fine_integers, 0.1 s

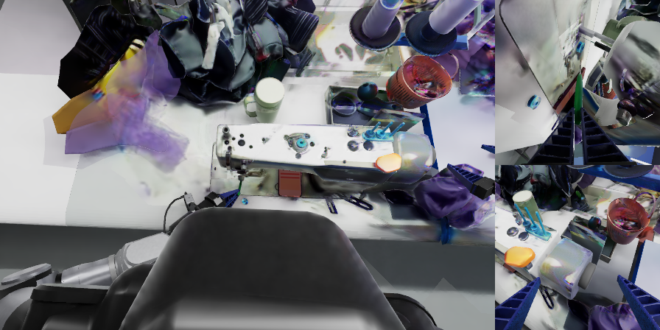R 334 -511 318, 70 41 -59, 49 -87 -3, 103. L 282 25 72, 69 -60 -40, 54 7 84, 11. Camera 120 -15 865, 30 1 -95, 4 -100 0
33415,-51063,31817,-25170,-6383,-12643,10340,28168,2470,7152,16002,11848,2851,1070

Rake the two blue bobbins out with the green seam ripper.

33415,-51063,31817,-25170,-6383,-12643,10340,29129,2379,7267,15796,11909,3047,0
